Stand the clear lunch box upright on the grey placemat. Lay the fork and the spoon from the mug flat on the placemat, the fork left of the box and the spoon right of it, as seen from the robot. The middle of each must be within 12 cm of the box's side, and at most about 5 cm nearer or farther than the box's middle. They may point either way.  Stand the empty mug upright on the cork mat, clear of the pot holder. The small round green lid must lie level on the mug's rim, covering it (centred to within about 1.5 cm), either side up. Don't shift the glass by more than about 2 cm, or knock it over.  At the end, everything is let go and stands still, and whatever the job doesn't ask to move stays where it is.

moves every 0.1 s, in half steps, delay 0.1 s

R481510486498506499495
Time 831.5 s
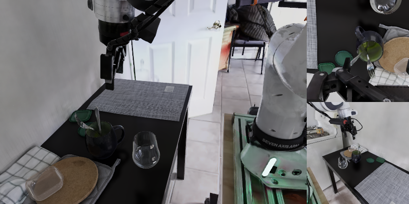C533 R469566376484598508486505401089e591463351

R461522472497512498495
R441534459495518497491
R424538451495520497494
R415542451495522497490
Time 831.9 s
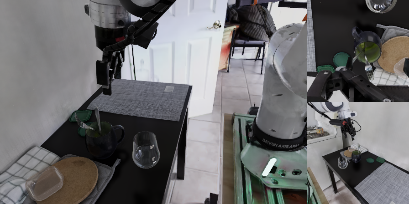C533 R466569372486599507482505402080e587463351

R411544453494522499495
R410546455495522497491
R411546458495522497495
R410546459495522497489
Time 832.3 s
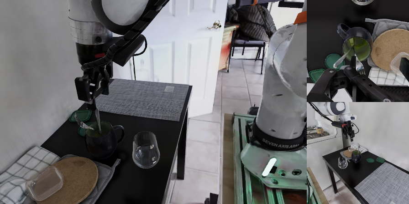C533 R457576365488599505472502404069e574462353

R410544459497524498495
R410544459497524498490
R411544458498524496495
R410544455498522496489
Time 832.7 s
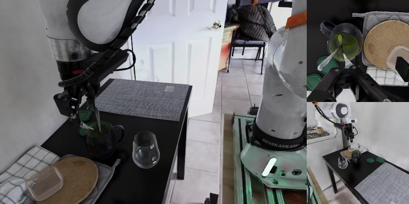C533 R447583359491599504462500408059e561464356

R410544455498522496495
R411544453498522496490
R411544453498522496495
R413542454498522496491
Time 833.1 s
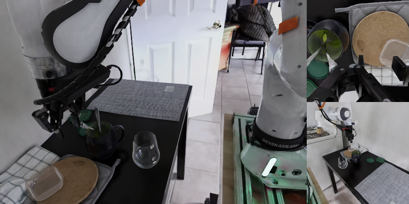C533 R437589352493600503453499412048e548468358

R413540454497524493500
R415540455498524492500
R417540456498524492500
R417540456500522493500
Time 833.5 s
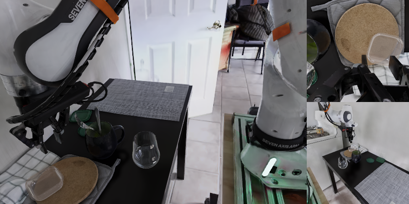C533 R427595344494600501444497417042e536474358

R417540459501522491500
R437528473502518492500
R441528478504516493500
R445526483503516495500
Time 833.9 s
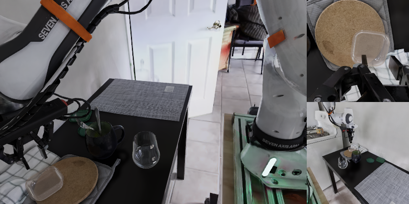C533 R418601337497600499436497423042e526482358

R449524483503514495500
R460518489503512495500
R466518494505510496500
R472518497505510496500
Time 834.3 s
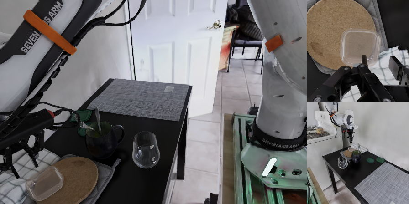C533 R412605334498600498432497427042e520487357

R477518500505508496500
R479518499505508496500
R481516500505508496500
R483514501505508496500
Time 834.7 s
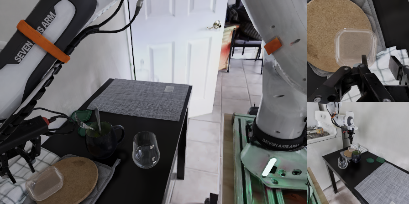C533 R410608333499600498430497429042e517490356

R483514501505506496500
R485510502505506496500
R486506503505504496500
R490502505507504497500
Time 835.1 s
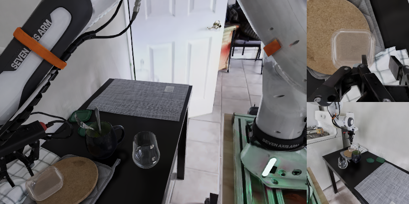C533 R409610332499600498429498430042e516492356

R492498505505504499500
R492498505505504499500
R494496506505502499500
R494498506
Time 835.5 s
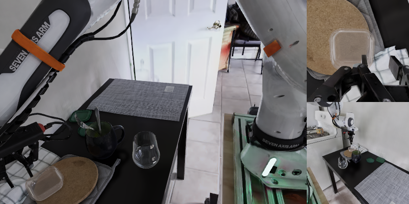C533 R408611332500600498428498431042e515493355

R495498504
hold
hold
hold
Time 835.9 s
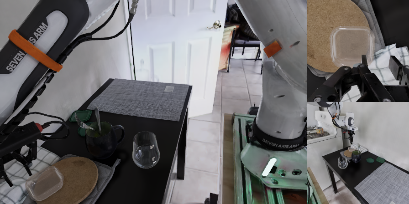C533 R408610333500600500428500431042e514493355

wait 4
R504520498
R505540499500496500500
R505538499
R504546498
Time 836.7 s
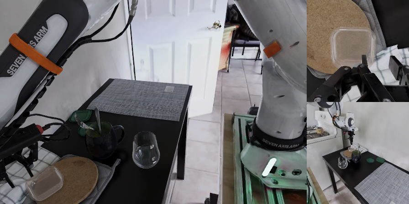C533 R408612333501600500428501431042e514494355

R498544496
R495542497
R495534497497496505500
R492528498497498505500
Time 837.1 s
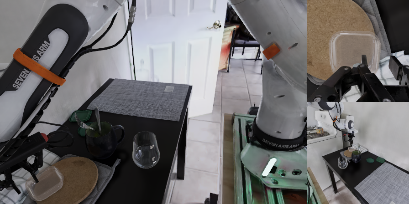C533 R409619333503600501428503430042e512497354

R492524498499498506500
R491522499499498506500
R492522498499498506500
R492520498499498506500
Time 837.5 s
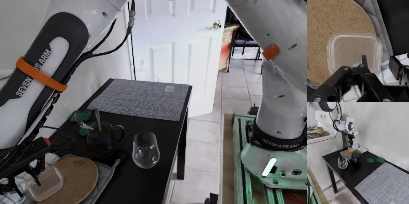C533 R410622333503600501428503430042e511498354

R492518498499498506500
R492514498499498506500
R490510497
R490508497
